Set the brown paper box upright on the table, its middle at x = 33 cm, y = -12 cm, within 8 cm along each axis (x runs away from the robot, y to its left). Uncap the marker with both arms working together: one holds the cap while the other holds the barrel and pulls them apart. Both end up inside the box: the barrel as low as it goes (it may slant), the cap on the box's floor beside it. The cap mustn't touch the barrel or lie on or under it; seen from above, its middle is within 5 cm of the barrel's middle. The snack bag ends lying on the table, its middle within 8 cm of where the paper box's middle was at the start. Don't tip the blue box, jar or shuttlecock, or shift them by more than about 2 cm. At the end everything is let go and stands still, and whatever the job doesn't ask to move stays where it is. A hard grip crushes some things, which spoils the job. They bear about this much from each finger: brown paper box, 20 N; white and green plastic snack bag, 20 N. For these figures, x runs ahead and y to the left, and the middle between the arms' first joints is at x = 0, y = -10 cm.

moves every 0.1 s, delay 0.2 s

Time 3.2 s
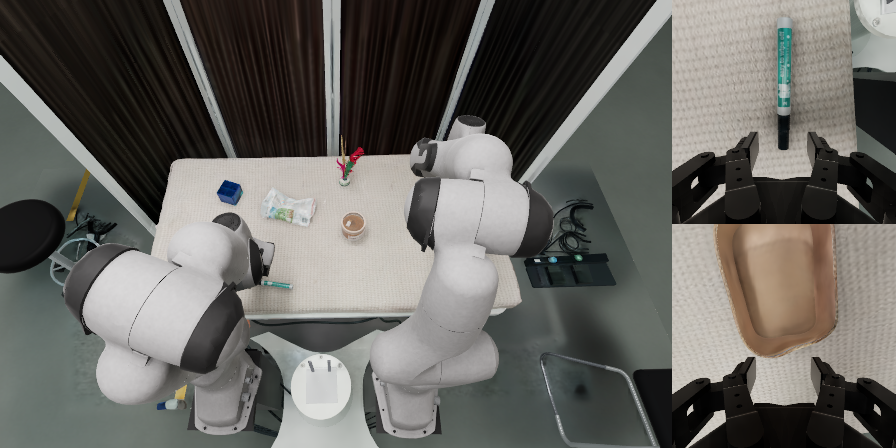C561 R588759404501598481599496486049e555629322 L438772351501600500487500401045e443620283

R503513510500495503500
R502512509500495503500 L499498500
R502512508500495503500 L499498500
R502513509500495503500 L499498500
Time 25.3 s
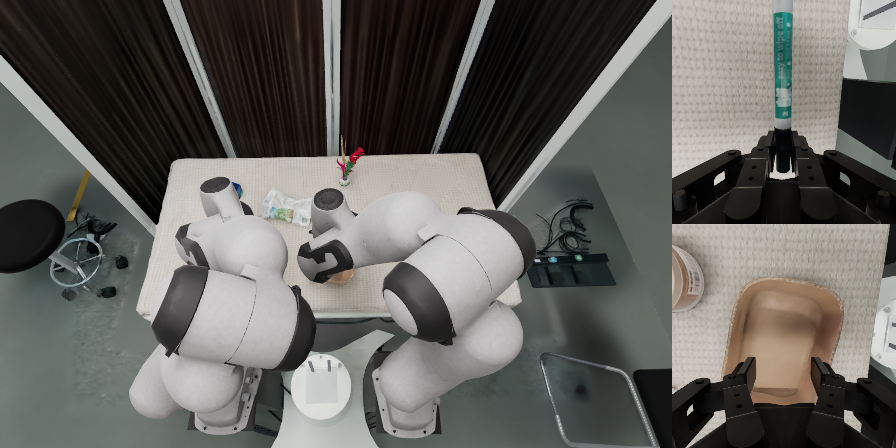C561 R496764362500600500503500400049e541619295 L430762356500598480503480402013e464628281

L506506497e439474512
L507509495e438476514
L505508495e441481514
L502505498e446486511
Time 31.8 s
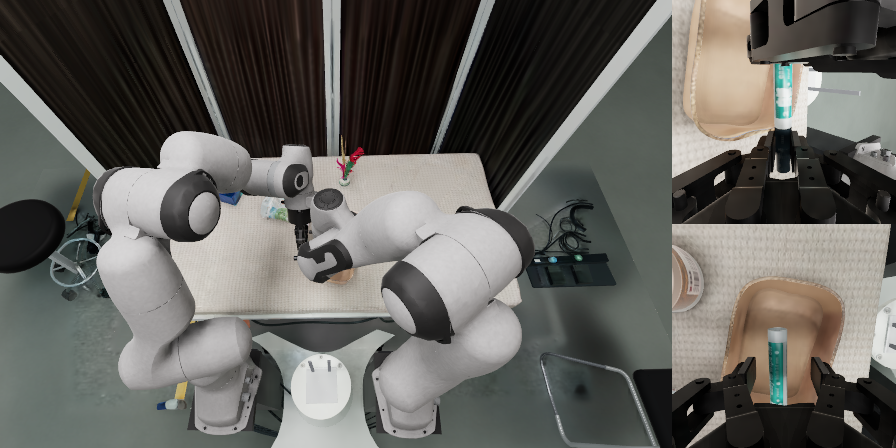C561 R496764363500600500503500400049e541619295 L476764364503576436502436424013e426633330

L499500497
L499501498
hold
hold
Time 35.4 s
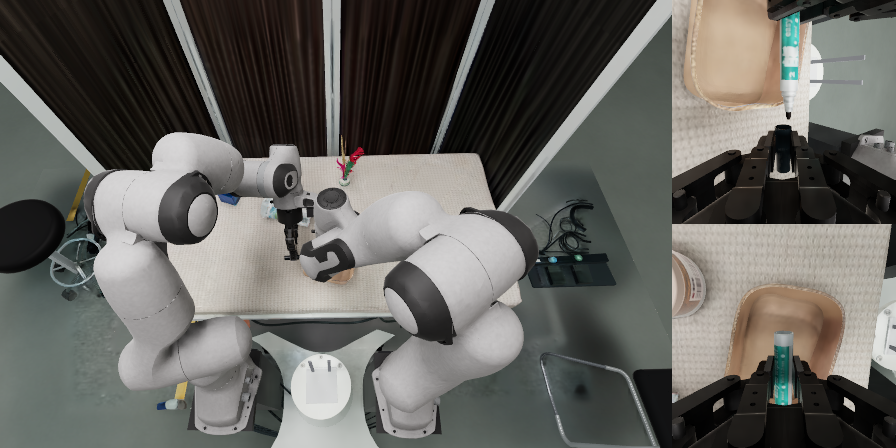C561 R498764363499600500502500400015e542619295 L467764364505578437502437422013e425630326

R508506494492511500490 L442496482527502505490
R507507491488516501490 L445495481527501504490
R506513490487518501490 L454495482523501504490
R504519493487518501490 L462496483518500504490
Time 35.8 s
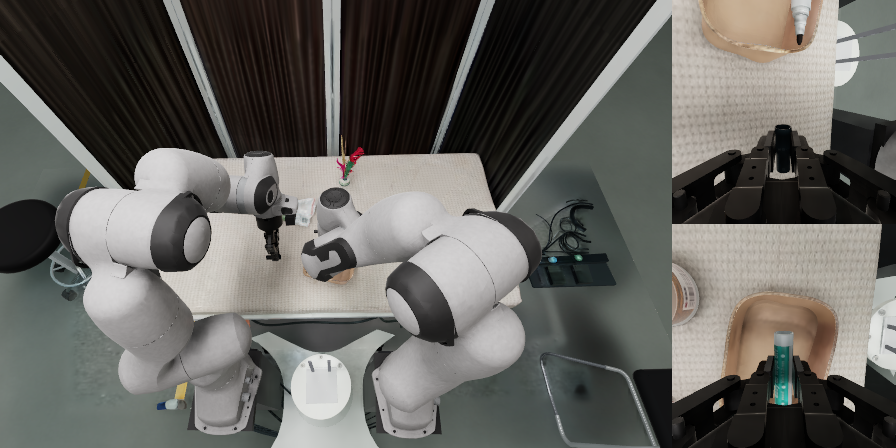C561 R500765361499600495496495400015e543619295 L451765364504592460502460408013e428622309

R501527498491513500490 L474498486511500503490
R500534502493508499490 L484500489506500502490
R499537505495504499490 L491501492
R497532508497502499490 L495502494
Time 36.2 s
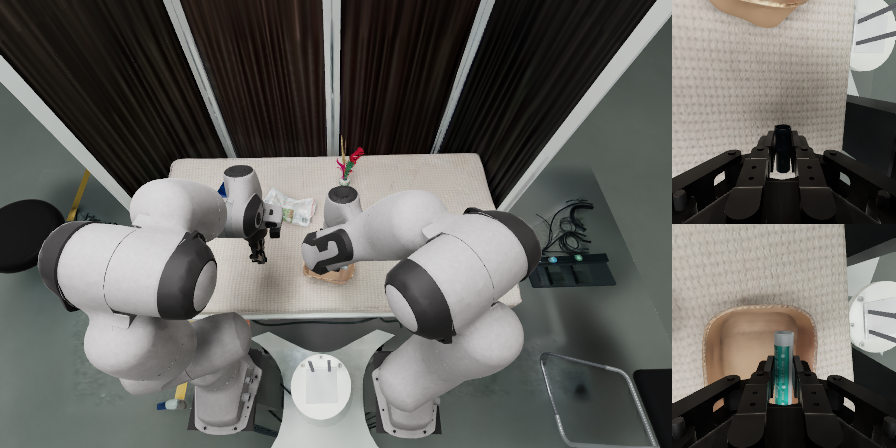C561 R502767357497599487484487402015e542619296 L443764362502597474502474403013e432619295

R496530510 L496502494
R495527509 L496502494
R494525509 L496502495
R495524508 L496501496
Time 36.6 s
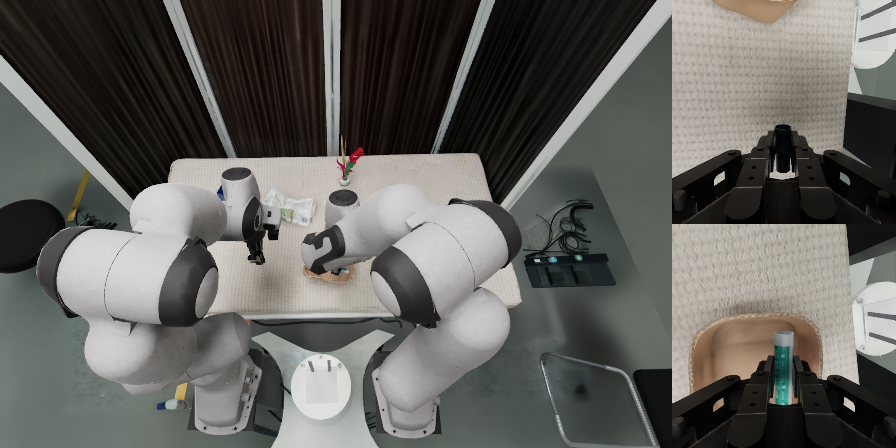C561 R503773357497599485482484403015e538621301 L443764361502597475502475403013e433619293

R495522508 L498500498
R495522507
R496522507
R496521507
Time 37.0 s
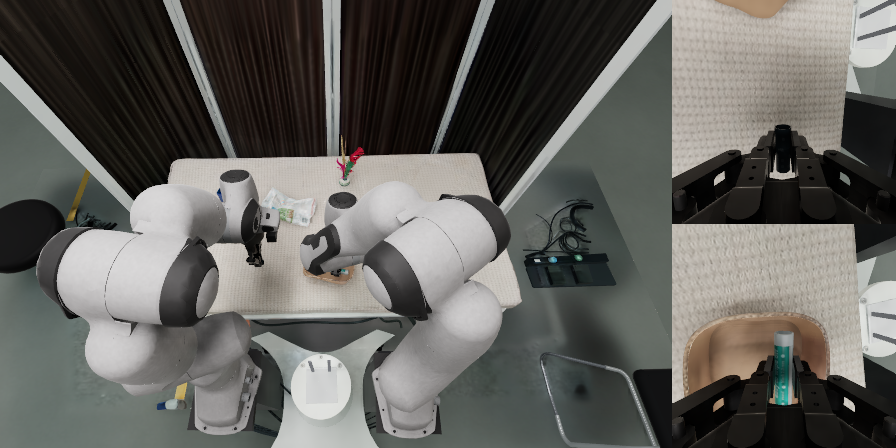C561 R502776357497599485482484403015e535622304 L442764360502597475503475403013e433619293

R496520507
R496518508
R496516508
R496515508
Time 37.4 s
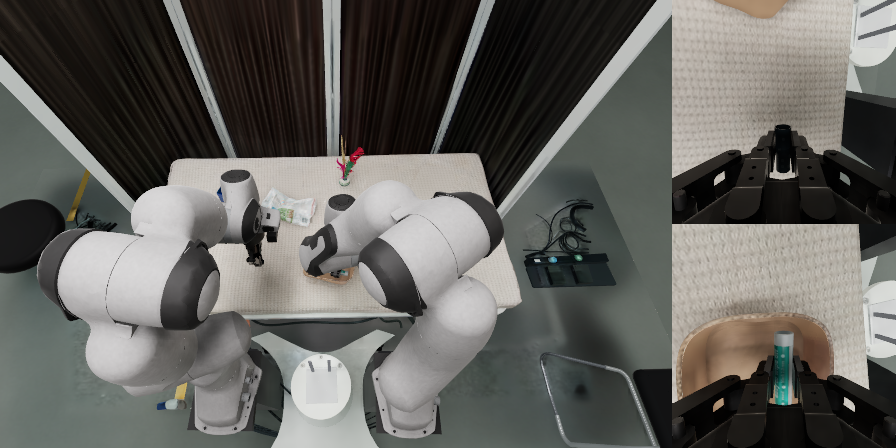C561 R502778357498599484482484403015e534623305 L442764360501597476502476403013e434619292

R496514508
R497514507
R498513506
R500512503
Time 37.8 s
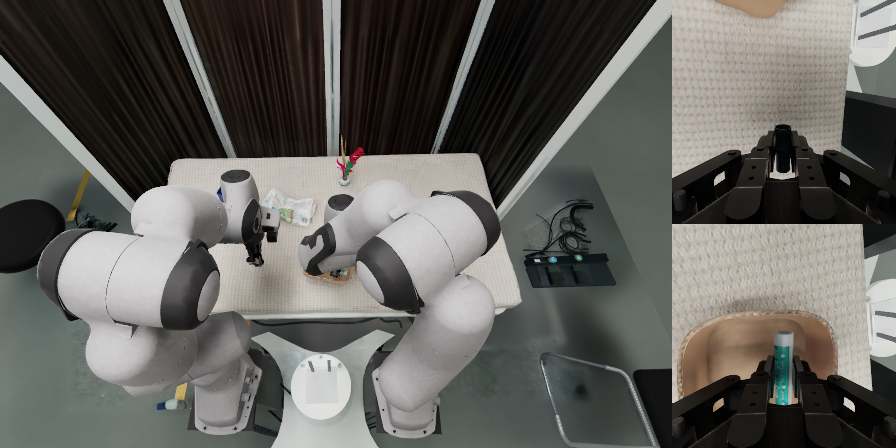C561 R502778358497599485482484403015e533624306 L442764360501597476502476403013e434619292

R501509501
R501504499
hold
R500498499
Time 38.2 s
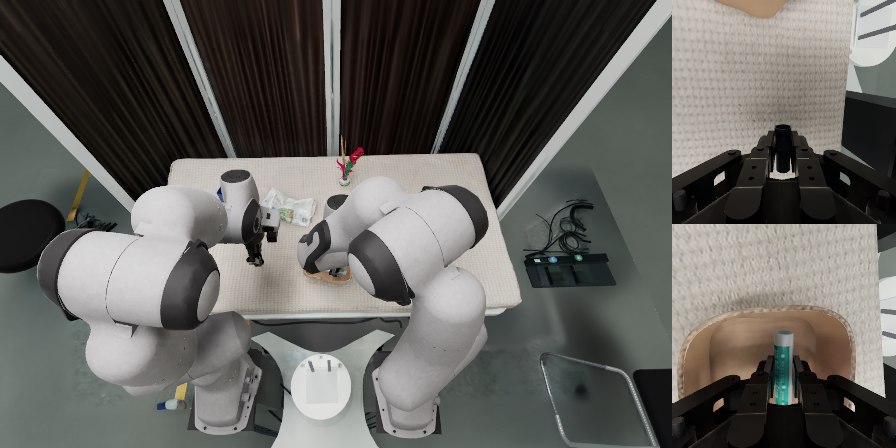C561 R501782359497599484481484403015e530625310 L442764360501597476502476403013e434619292

R500498499
R500498499500500500514
R500498499500500500508
R500498499500500500508
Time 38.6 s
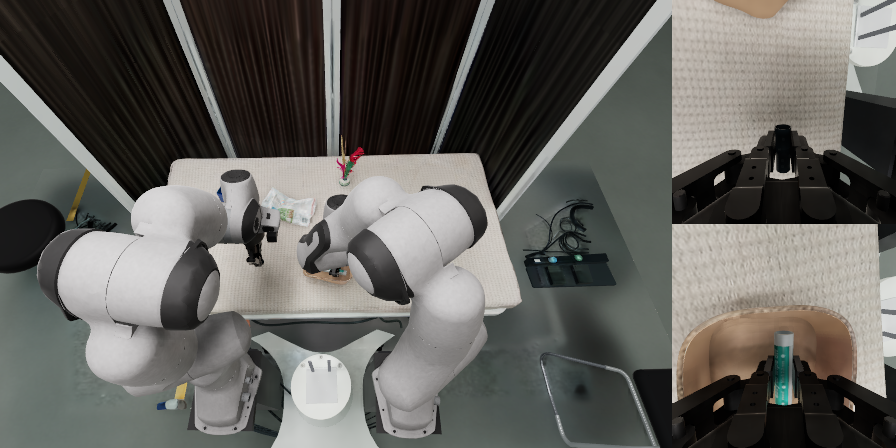C561 R501782359497599484481484403015e530626310 L442764360501597476502476403013e434619292

R500498499
R501498499
R501498499
R501498499
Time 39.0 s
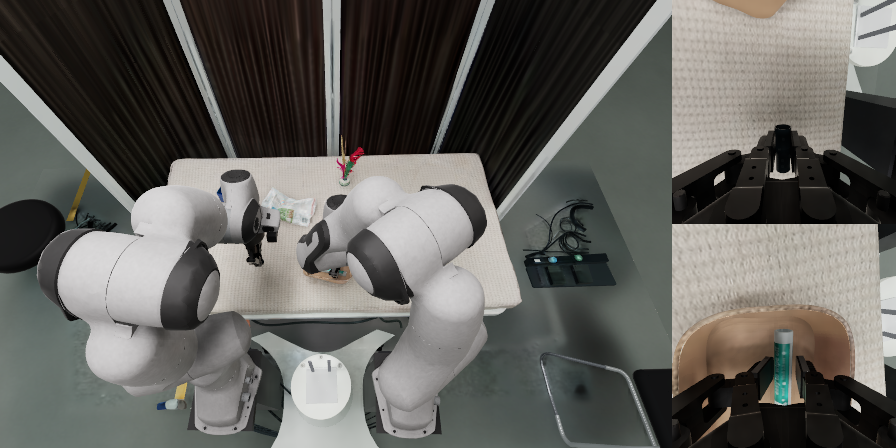C561 R501782359497599484481484403023e530625310 L442764360501597476502476403013e434619292

R501498499
R501498499
R501498499
R501498499
R501498499
R501488499
R501478500
R502463501 L508500501501500500490
R502451500 L515500502503501500490
R502445498 L521500503504502500490
R514452497501498499500 L535499505507504500490
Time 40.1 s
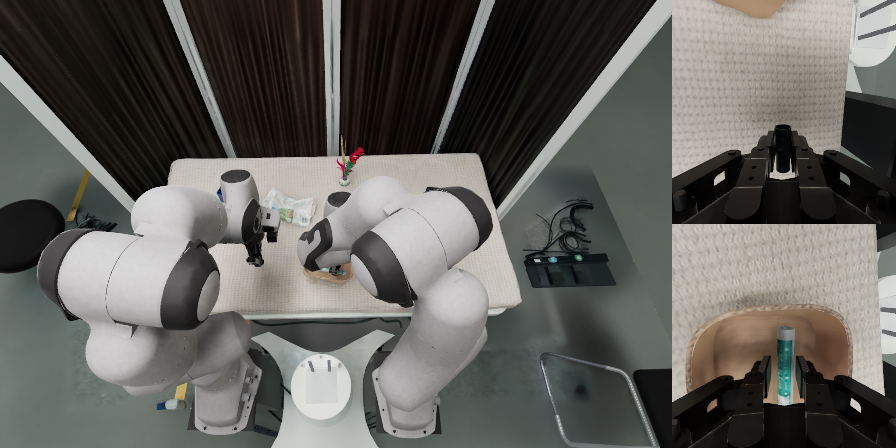C561 R501777361497599484481484403023e534624306 L442764360501597476502476403013e434619292

R529462495503497499500 L545498506509505500490
R542473493503496498500 L552498506511506500490
R551483490503495497500 L554497506511506500490
R554488490503493498500 L554496506512506500490
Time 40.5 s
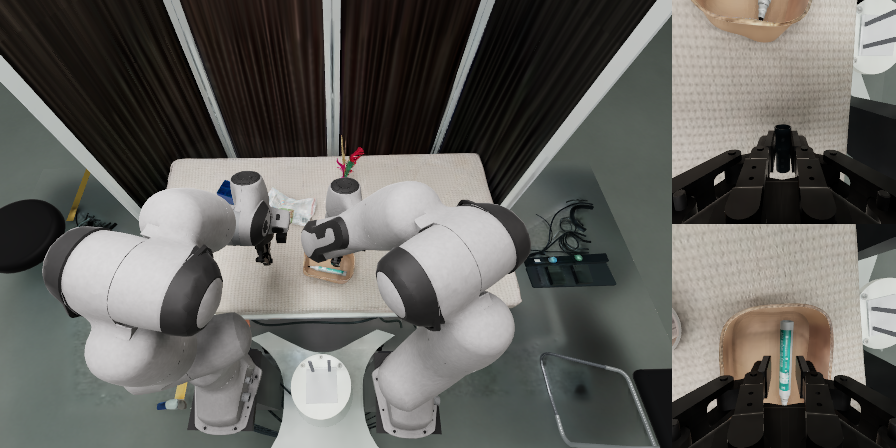C561 R504766363496599486482485403023e541620298 L450764361501598480499480402013e435619292

R554490490504492498500 L553496507512505499490
R541492491503493499500 L541496506509504499490
R540492492504493499500 L541497506509504499490
R540492494505493499500 L544497507509505498490
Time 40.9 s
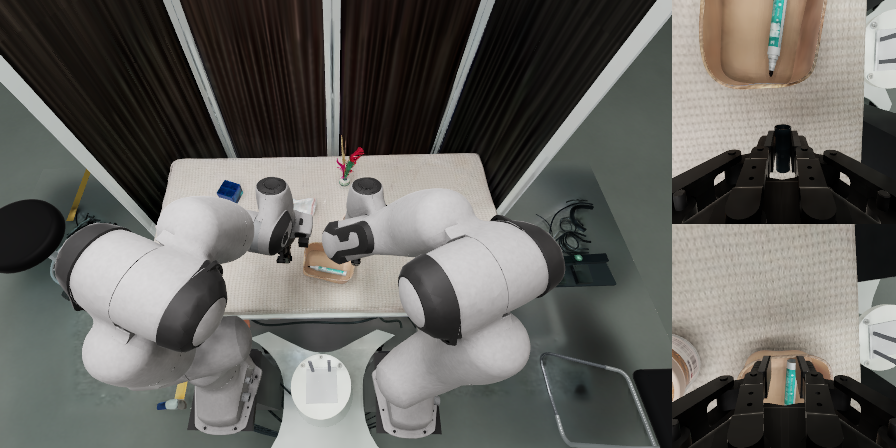C561 R518764362498599488486488402023e548618292 L465763363500600491494491401013e438619290

R545492495506492499500 L551497509510506498490
R537492495505493499500 L543499507508505499490
R538492494505493499500 L546501506509506499490
R538492494506493499500 L548503507509506498490
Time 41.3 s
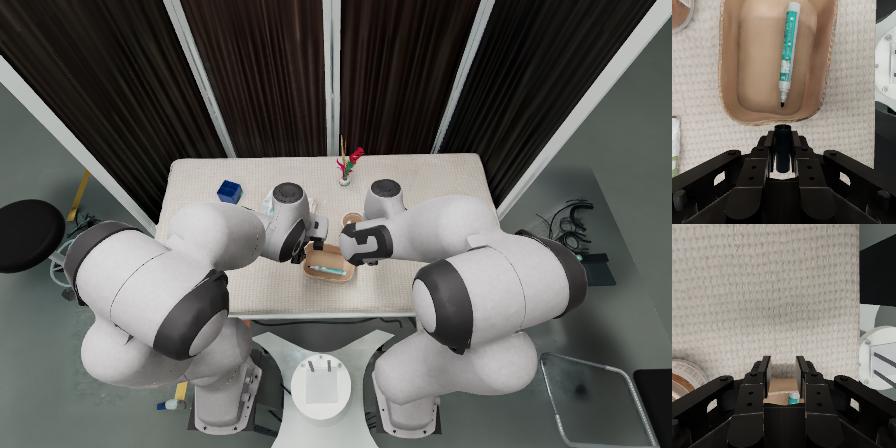C561 R530763362499600491491491401023e553618288 L476762364501600499490499400013e439619290

R542492495506492499500 L554504508510507497490
R533493494505493499500 L545503506507506497490
R531494494505493499500 L539513506506505496490
R529494495505493499500 L533523507505505497490
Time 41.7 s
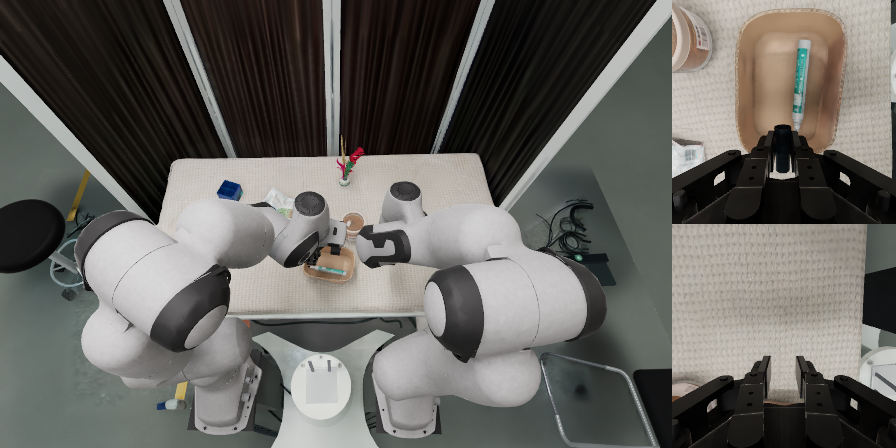C561 R542761362499600495497495400023e556618283 L489762366500599511485511402013e439620295

R521495495504494499500 L525532506504503497490e486519572
R513496495503496499500 L521538503500502496490e490522571
R506496495503497499500 L518538500497502495490
R502496496502497499500 L516533499497502496490
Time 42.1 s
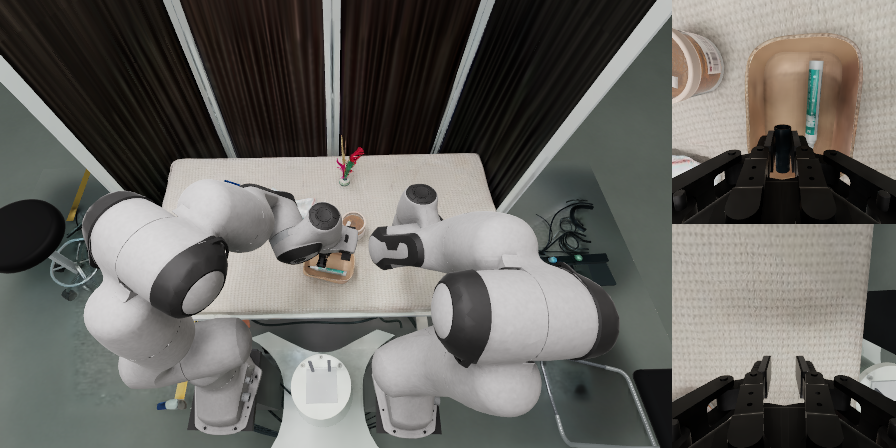C561 R549761362499600498500498400023e558618280 L493767368499598518482518403013e436622307

R501497496502497499500 L514525501499502497490
R502497496502497499500 L513518502500502498490
R501497496 L512513502501502498490
R501497497 L512510502501502498490
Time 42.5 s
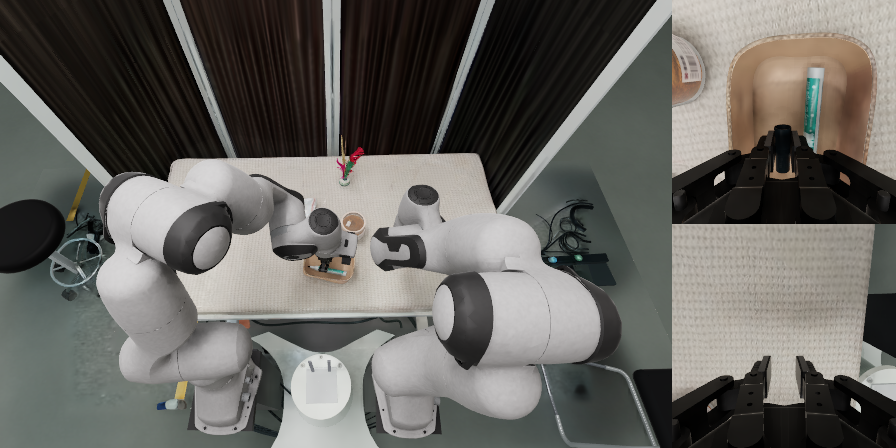C561 R549760362500600499502499400023e558618279 L494777367501599514483514403013e435627319

R501498498 L511510501501502498490
L511511501501503498490
L510510500501503498490
L510510500501502498490
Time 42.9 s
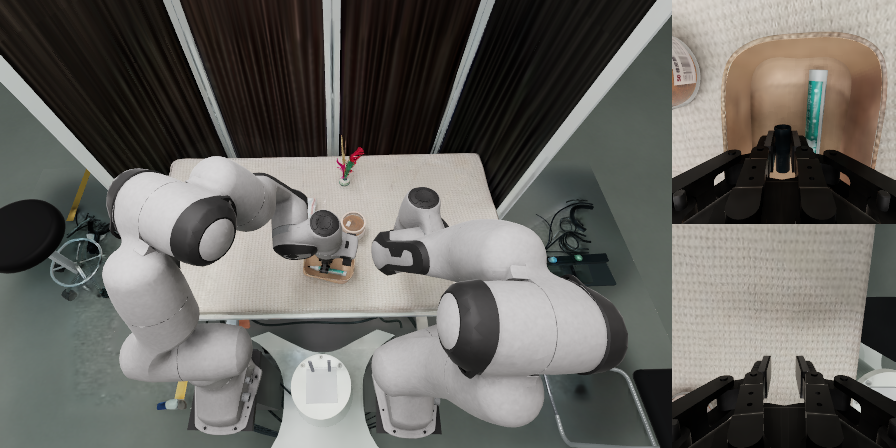C561 R550759361500600500503500400023e559618276 L495779368501599515483515403013e436629323

L510507500
L511505501
L511503501501503498490
L510502501501503498490
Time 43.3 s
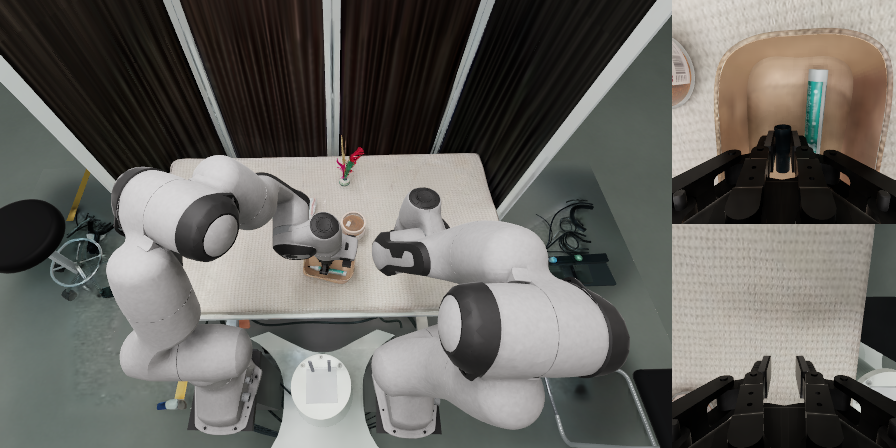C561 R550759361500600500503500400023e559618276 L495781367501599515483515403013e436630324

L510502501501503498490
L509502500501503498490
L508503500
L506502500
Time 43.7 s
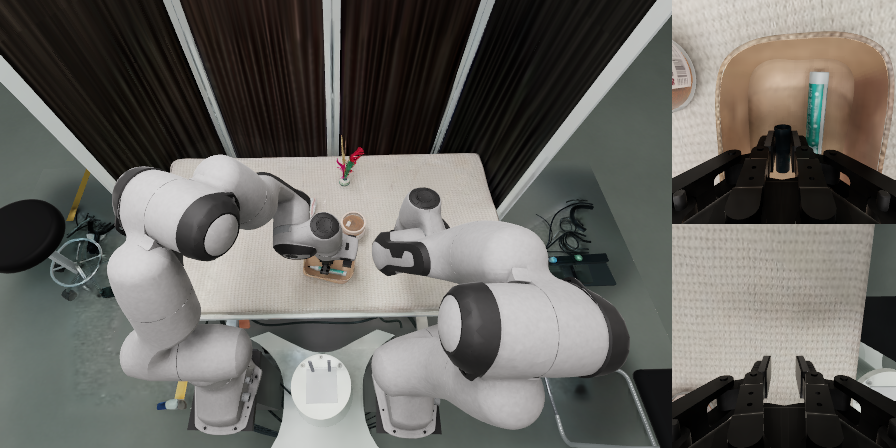C561 R550759361500600500503500400023e559618276 L496781368502599515482515403013e436630325

L503502500
hold
hold
hold
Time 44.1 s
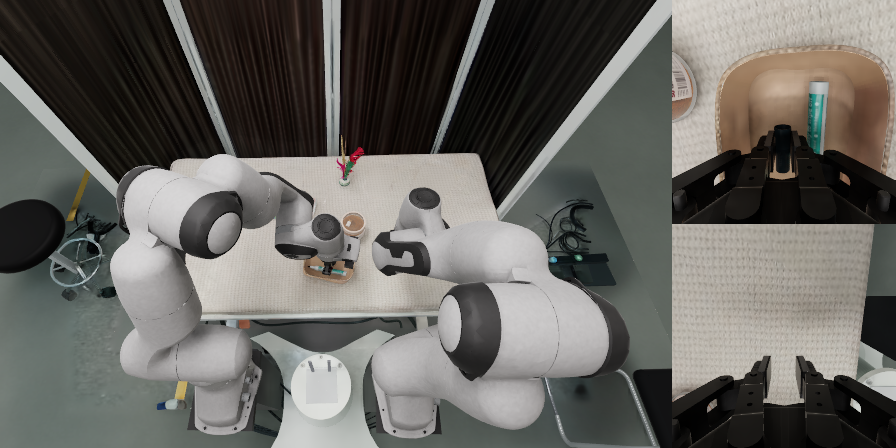C561 R550759361500600500503500400023e559618276 L498782368503599515481516403013e437631326

hold
hold
hold
R500500502
R500499502
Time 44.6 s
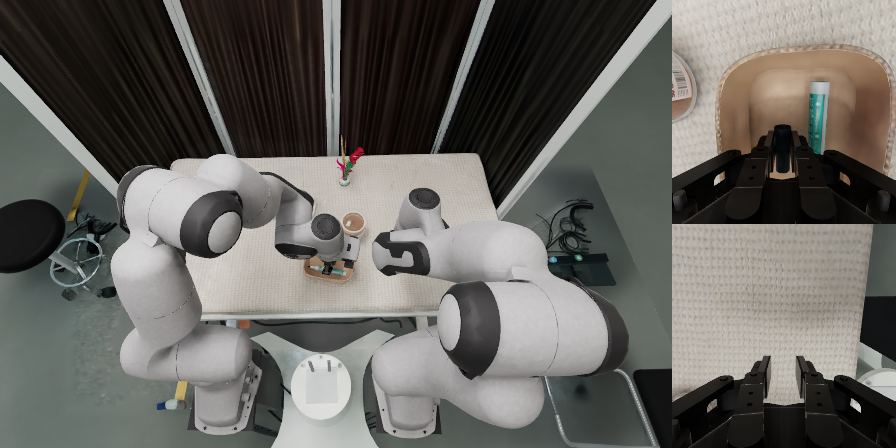C561 R550760361500600500503500400023e559618276 L497782368504599515481516403013e437631326

hold
hold
hold
hold
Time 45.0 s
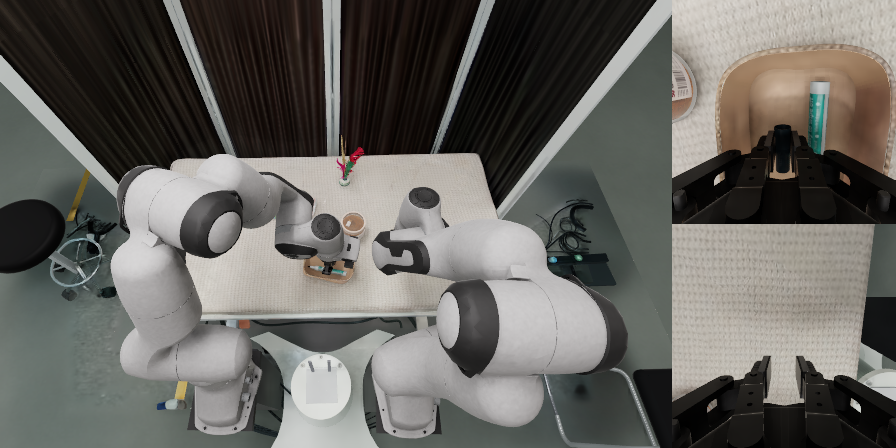C561 R550760361500600500503500400023e559618276 L497782368504599515481516403013e437631326

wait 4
L500499500500500500514
L500499500500500500509
L500499500500500500509
hold
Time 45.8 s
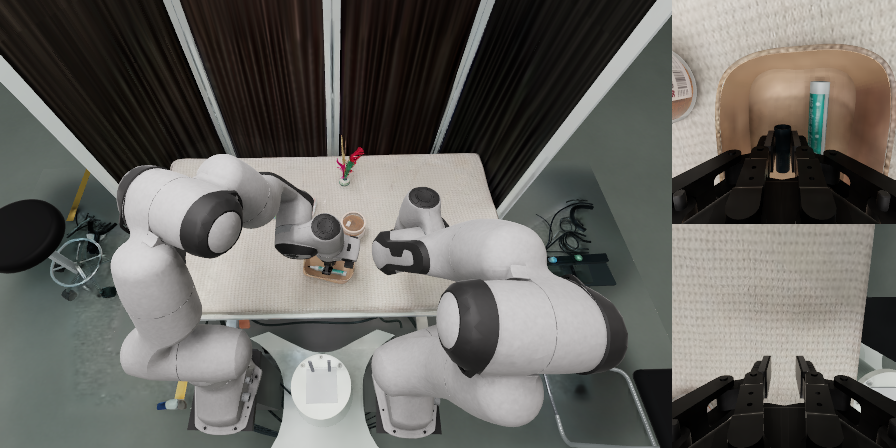C561 R550760361500600500503500400023e559618276 L497782368504599515481516403020e437631326

hold
hold
hold
hold
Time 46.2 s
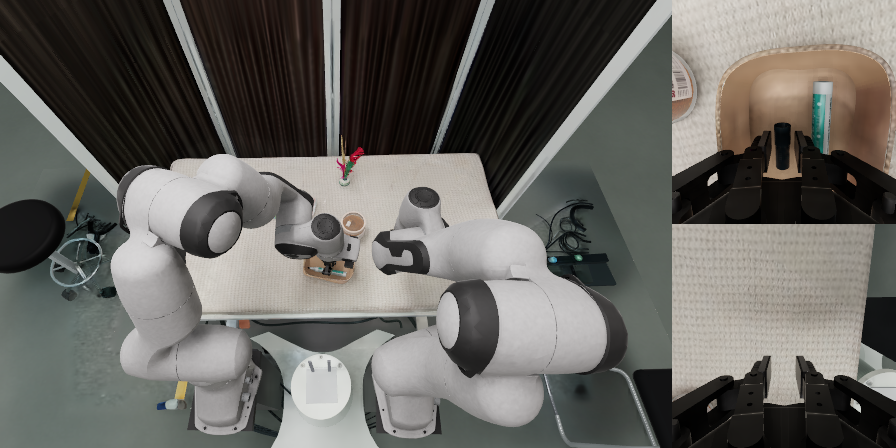C561 R550760361500600500503500400023e559618276 L498782368504599515481516403022e437631326

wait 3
L499489500
L498479499
L497465498
L492456497
L488454497501501503500
R494500504 L475460505501502503500
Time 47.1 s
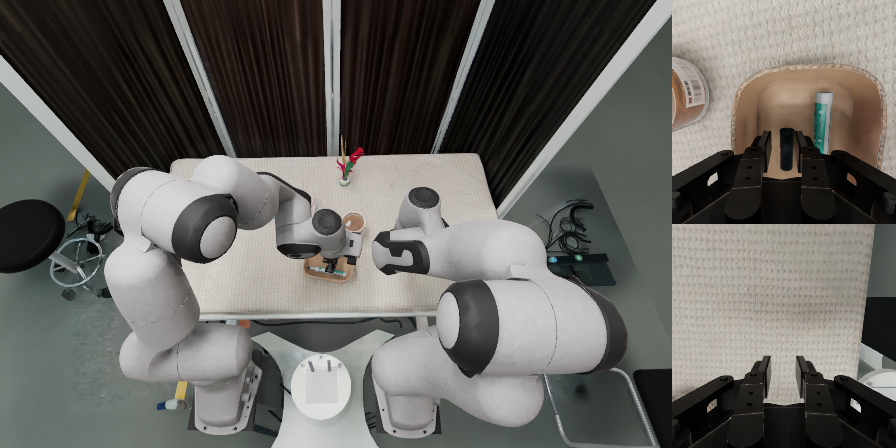C561 R550760361500600500503500400023e559618277 L501774368507599513483514403022e436628320

R489500508500502501500 L464468514500503502500
R486500511 L459476519500504501500
R479500519500503501500 L456485525499505500500
R473501526499504502500 L457490527498505499500
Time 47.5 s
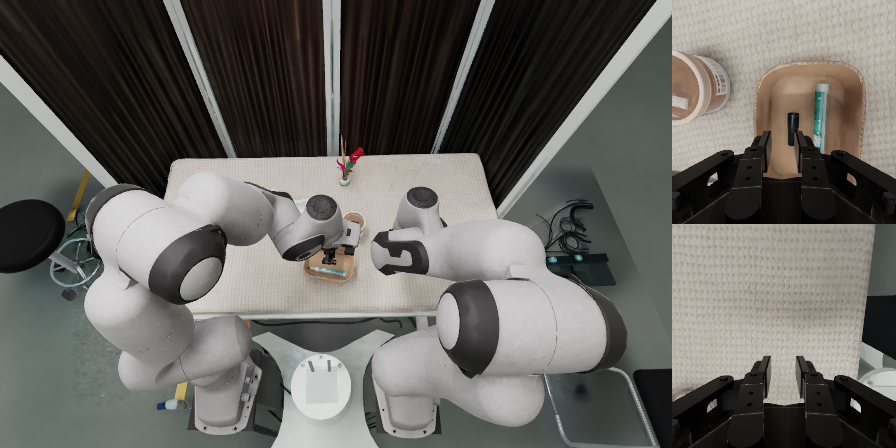C561 R548759362500600500502500400023e559618277 L495763371508599512482513403022e436622306

R468503531499505502500 L460494527497505498500
R465504534499505502507 L462497528496505497500
R464505536499505502507 L463498530495505496500
R464505537499505502506 L465498531495505496500
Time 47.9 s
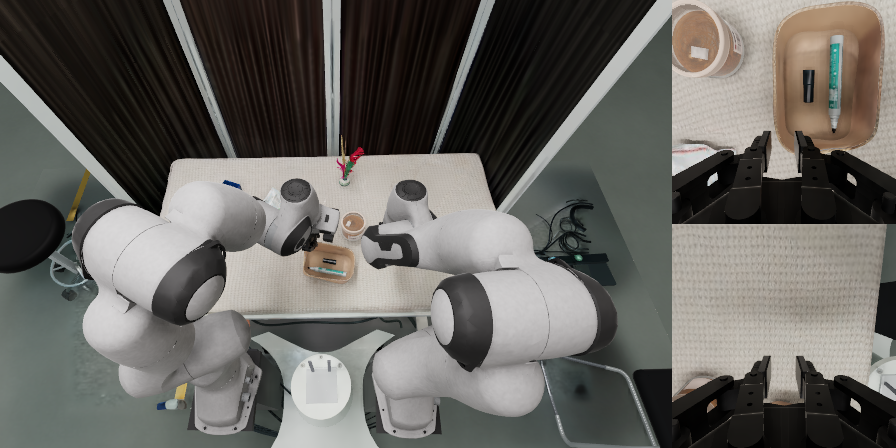C561 R541758367500600501500501400024e557618281 L483761378509599511479513403022e436620300

R464505538499506502500 L468499533495505495500
R464504538499506502500 L471502533494505494500
R464504538499506503500 L473505533493505492500
R464504538499506503506 L474509533492505491505
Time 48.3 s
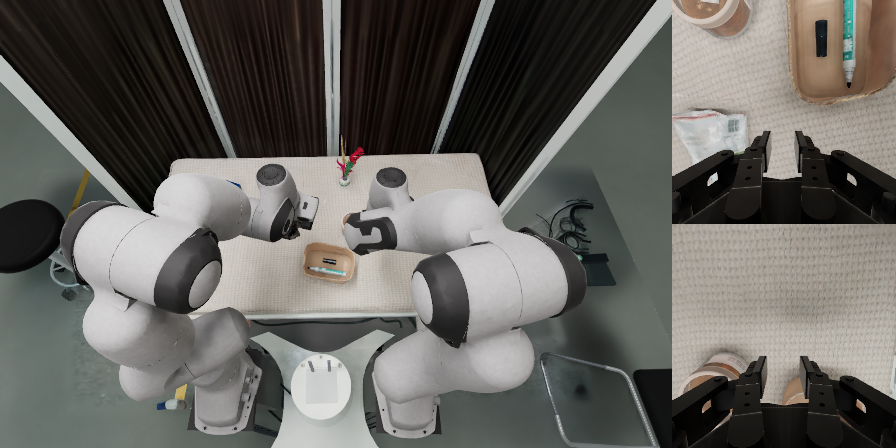C561 R529758377499600502496501400030e551618292 L468759387510599509475511404022e432620303

R464505538498506503506 L474511534492505491505
R464505537498506503506 L473513535493505491505
R464506537498506503500 L473514536493505491500
R463507537498506503500 L471514536493506492500
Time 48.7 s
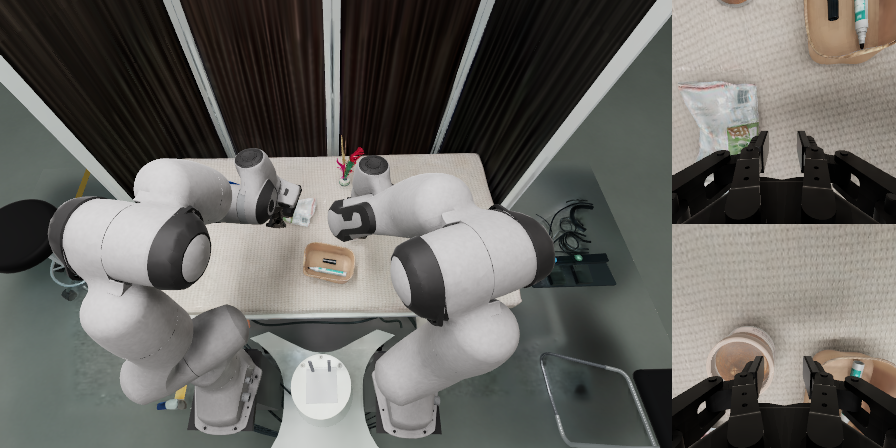C561 R519758386498600502492502400036e545620299 L459760395513599505473508404027e427622308

R464507537498506503500 L470515536493506492500
R464509537498506503500 L470515537494506492500
R464511538498507503500 L469516537494506492500
R464513538498507503500 L469517536494507492500
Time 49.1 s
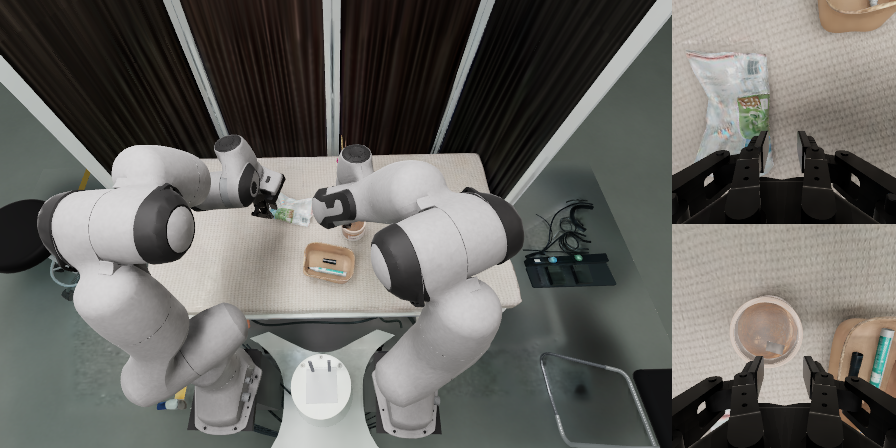C561 R509759395497600503488502401036e539623308 L448761403518598500471505404027e418625316

R467515536498506503500 L470517535494507492500
R471516532498506503500 L474517532494506493500
R476515528498505503500 L478516528495506494500e476526531
R481513523498505503500 L483515523495505494500e481524527
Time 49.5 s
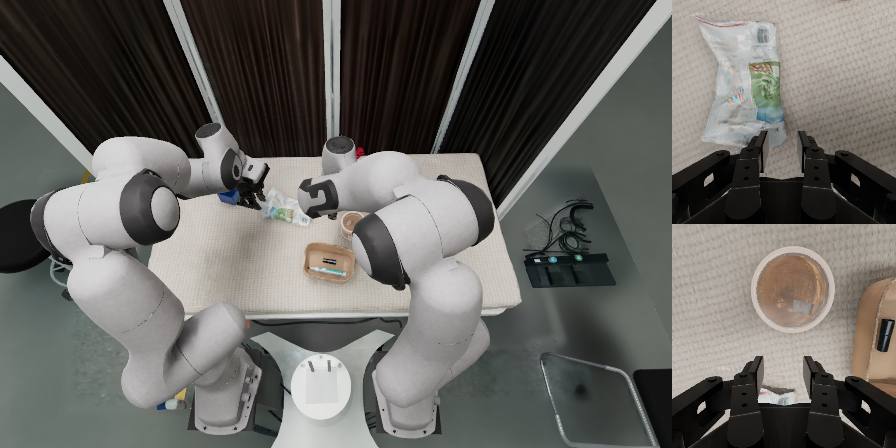C561 R497763405496600503483502402036e532628316 L436763413524597494467503405027e409630324

R484509519498504504500 L487514519496505495500
R489505514498503503500 L494513513497505496500
R491504512498503503500 L496512511497505497500
R492503511499503503500 L497512509497505497500
